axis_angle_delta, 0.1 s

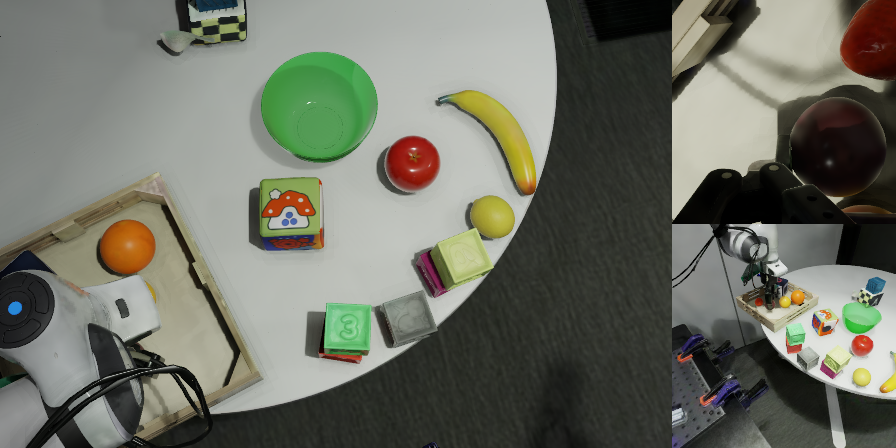R 567 174 31, -1 -1 -100, 71 70 -1, 66. Camera 348 -27 1070, 24 -11 -96, -42 -91 0

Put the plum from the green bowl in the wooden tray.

position: 0.5 0.1 -0.4; rotation: 0.18 0.05 -0.98 1.0; gripper: 6.6
